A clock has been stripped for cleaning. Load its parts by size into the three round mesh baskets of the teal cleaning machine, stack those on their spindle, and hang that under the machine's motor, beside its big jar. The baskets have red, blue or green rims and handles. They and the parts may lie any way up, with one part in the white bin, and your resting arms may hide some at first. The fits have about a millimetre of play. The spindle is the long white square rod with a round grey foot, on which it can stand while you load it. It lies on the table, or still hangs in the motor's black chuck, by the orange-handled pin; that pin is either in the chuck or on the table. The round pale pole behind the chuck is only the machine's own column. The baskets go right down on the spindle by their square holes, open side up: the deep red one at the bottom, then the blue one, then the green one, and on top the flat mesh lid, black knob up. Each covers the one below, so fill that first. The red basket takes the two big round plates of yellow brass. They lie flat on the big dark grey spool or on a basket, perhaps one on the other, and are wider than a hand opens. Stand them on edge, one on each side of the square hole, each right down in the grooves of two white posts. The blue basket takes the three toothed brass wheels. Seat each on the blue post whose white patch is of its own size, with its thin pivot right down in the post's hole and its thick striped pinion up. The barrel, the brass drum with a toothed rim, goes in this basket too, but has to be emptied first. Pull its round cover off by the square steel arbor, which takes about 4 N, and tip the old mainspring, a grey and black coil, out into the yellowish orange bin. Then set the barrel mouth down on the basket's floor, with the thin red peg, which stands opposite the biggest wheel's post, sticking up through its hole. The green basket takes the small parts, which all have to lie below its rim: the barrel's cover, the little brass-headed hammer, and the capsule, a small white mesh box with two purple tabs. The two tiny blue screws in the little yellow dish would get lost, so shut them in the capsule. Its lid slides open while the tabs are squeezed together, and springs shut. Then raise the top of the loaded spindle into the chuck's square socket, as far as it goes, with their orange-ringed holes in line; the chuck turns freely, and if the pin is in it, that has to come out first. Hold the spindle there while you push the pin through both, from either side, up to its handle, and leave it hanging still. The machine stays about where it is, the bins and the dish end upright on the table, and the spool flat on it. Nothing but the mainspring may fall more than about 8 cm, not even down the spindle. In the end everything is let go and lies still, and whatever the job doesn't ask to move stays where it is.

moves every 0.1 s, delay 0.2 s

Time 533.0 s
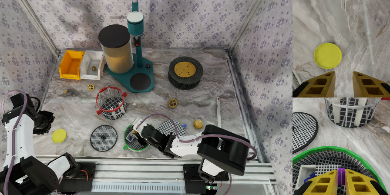C562 R481712318436558549561500579008 L381696319487597522525482595021

R493499493499501500531
R493500491499501500522
R493501492499501499500
R495500496
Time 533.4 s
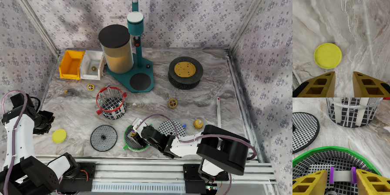C562 R480713317435558548560500580038 L381696319487597522525482595021

R497499499
R497498500
R497498500
R497498500
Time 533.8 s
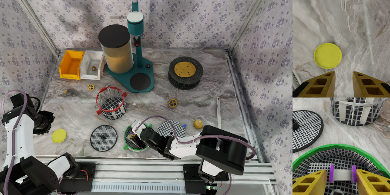C562 R479713316435559548559500580038 L381696319487597522525482595021

R497498500
R498499501
hold
R502502501
R502503500
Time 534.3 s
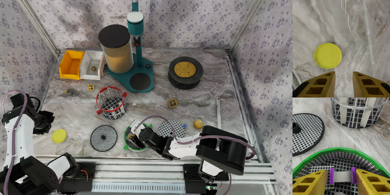C562 R478712316435558549561501579038 L381696319487597522525482595021

R501502499
hold
hold
hold
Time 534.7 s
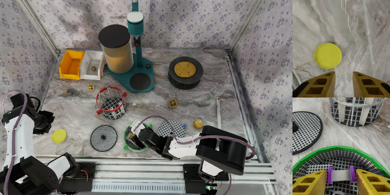C562 R479713316436560549561500579038 L381696319487597522525482595021

hold
R503497498499498498500 L501497502497499497517
R506494495498497496500 L501495505494497495517
R508488491498492494500 L498490519493497494509
R510482487497486492500 L496488530492498494500
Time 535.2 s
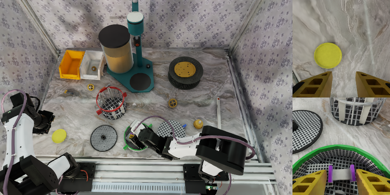C562 R479713315438561549561500579038 L381695320489597519524484596037

R518479485497478489500 L494488544492499493500
R528481485496473485500 L493489552492499493500
R547488490497469480500 L495497557491499493500
R560495491497465475500 L499503557490499493500
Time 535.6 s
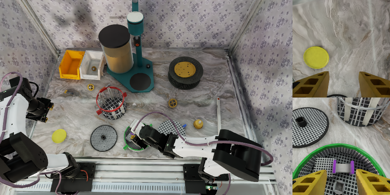C562 R483705314437566541551496586038 L377690336494599514524488596037

R568499492497462473500 L504513556490499493500
R570501489497460472500 L507520555489499493500
R571504488495457471500 L509529553490500494500
R571506487493456470500 L511536551491501494500
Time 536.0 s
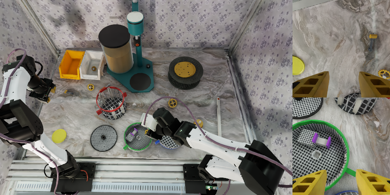C562 R502701320448581527528486595038 L376691360498600508525493596037

R576505492493456467500 L509537541494502497500
R580505495493455464500 L505534534497502499500
R579503498494457466500 L504527514496501499500
R576501503495459468500 L502523502496500499500
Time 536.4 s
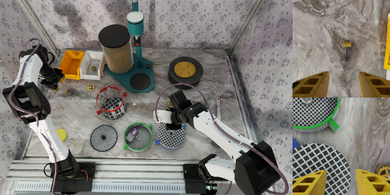C562 R524700327470595513491484598038 L378702378501600503529497596037

R564510494492466474500 L501517497497499499500
R552519486489473479500 L501514497
R534518482489481486500 L501514496
R520515484491488492500 L501514496497499499500
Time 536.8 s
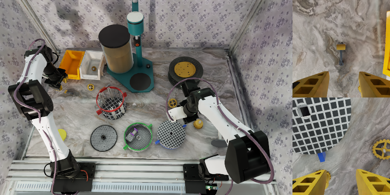C562 R543701332495600508459491591038 L379704379501600503529497596037

R512510482492493495500 L501514496497499499500
R509509482492496497500 L501511497
R508508482492497498500 L501510498
R507508481492498499500 L501507498
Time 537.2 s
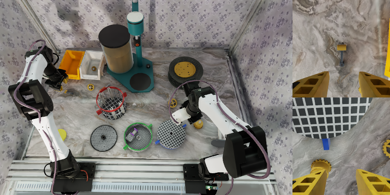C562 R546703333501600507451494587038 L379706379501600502529498596037

R506508481492499499500 L500504499
R506508481492499499500
R506507483492499500500
R505504486494499500500
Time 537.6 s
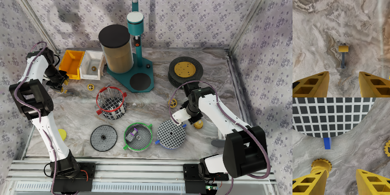C562 R546704332501600505449496586038 L379708378501600500528499596037

R502502491496500500500
R500501494
R499500497
R498500499
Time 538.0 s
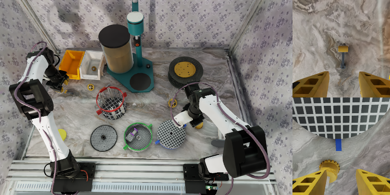C562 R548705328503600500449501586038 L379708378501600500528499596037

R498500500
R498500500
R498500500
hold
R498500501
R498500501
hold
L499504503501500501500
L498508506502500501500
L499516506
L499521505
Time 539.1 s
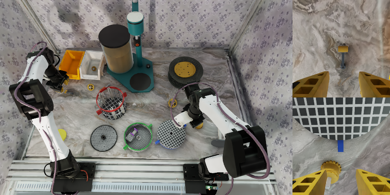C562 R548705328502600499449502586038 L379708378501600501528499596038

L500524503
L500523503
L500520503501500500500
L500517504
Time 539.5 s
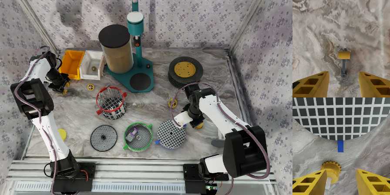C562 R548705328502600499449502586038 L379716378502600500528500596038

L500513504
L500509502500500500500
L500504503
L500502503
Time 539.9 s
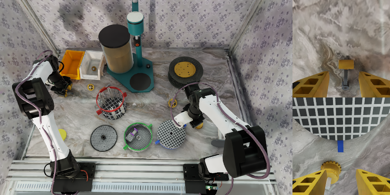C562 R548705328502600499449502586038 L379720377502600499528500596038

L500499504
L500498504
L500498504
L500498504
L500498504
L500498504
L500498504
L499498504
L499499503
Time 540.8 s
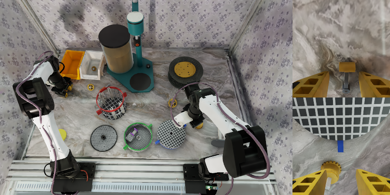C562 R548705328502600499449502586038 L379721377502600498528501596038

L499499502
L499499500
hold
hold
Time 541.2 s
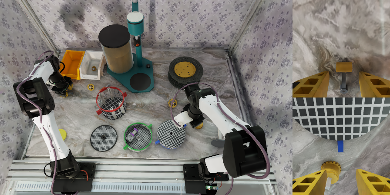C562 R548705328502600499449502586038 L379721378502600499528500596038

hold
L499499500501500500462
L499499500500500500462
L499499499500500500485
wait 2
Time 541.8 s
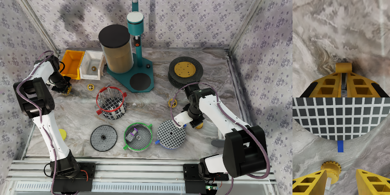C562 R548705328502600499449502586038 L379721378502600500528500596004

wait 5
L501485495
L502471491498500500496
L508458487498504499496
L514446484498508499496
L528437473498513498496
L542432463497517497496
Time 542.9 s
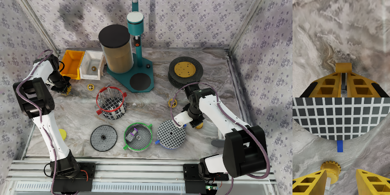C562 R548705328502600500449501586038 L380717376503600496530503596005

L554429459498521498496
L559433455497523498496
L562446453497524498496
L563457451497524498496
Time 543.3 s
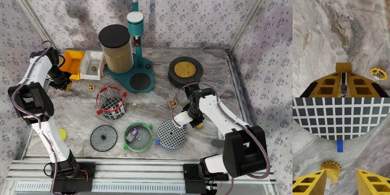C562 R548705328502600500449501586038 L393697369502600499546500589005

L567471444495526498496
L570478441495527498496
L570484440495526498496
L569486440495524498496
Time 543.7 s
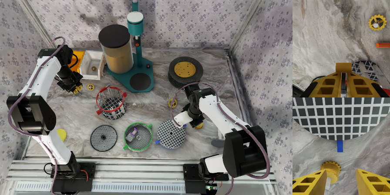C562 R548705328502600500449501586038 L415686356502600497569501573005

L567486442496524498496
L566487443496524498496
L568487449497525498496
L570488455498524498496
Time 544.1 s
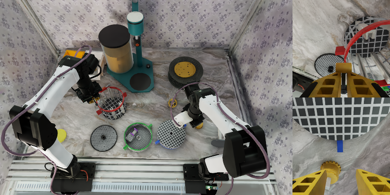C562 R548705328502600500449501586038 L440683340502600494588501548005

L575493462501524495496
L580498469505523493496
L574521468502522495496
L568540467500521498496
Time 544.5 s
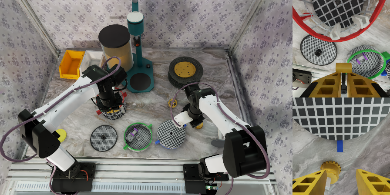C562 R548705328502600500449501586038 L465681326504600495598497518005

L559550469499519499496
L551555470498517500496
L537550478499512500496
L526544484499508500496
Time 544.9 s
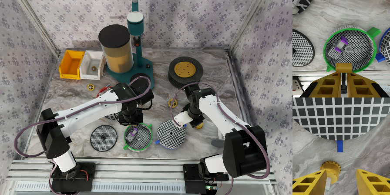C562 R548705328502600500449501586038 L484694314501600493600498493005

L512532491499504500496
L505524495499502501496
L502515497
L502510497
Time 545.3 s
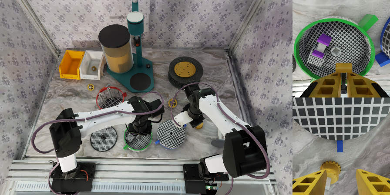C562 R548705328502600500449501586038 L489704310500600492599499486005

L501508497
L500508497
L499508496
L499508496
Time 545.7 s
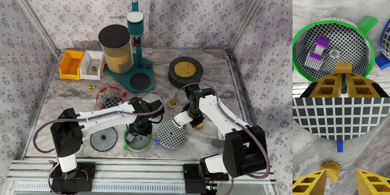C562 R548705328502600500449501586038 L490705310500600492599499486005

L499507496
L500504497
hold
hold
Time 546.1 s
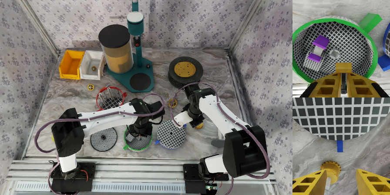C562 R548705328502600500449501586038 L489707309499600491599500485005

hold
L503503503502498498496
L506506507505497497496
L506513505505498497496
L505517503505499498496
